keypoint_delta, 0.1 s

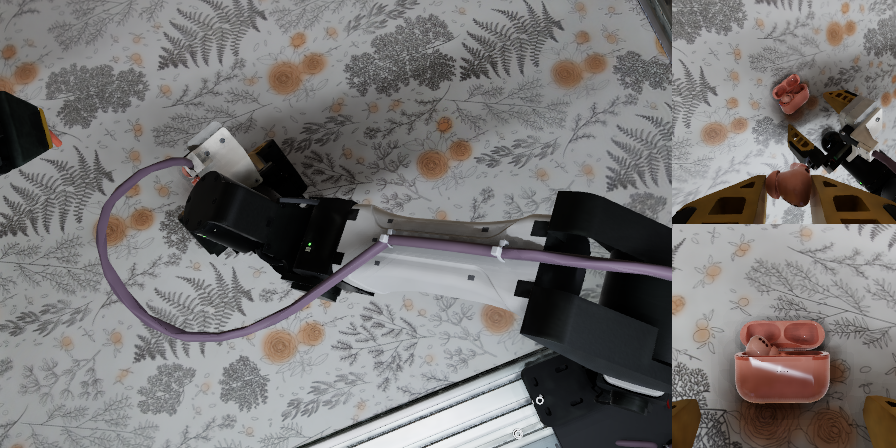R -121 717 193, -47 71 53, 74 -1 67, 82. L -261 525 180, 38 87 32, 89 -43 13, 20. Camera 762, 1 98 20, 100 -1 0

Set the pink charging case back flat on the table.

R499501500497500500506502504 L492484496475506516481492528
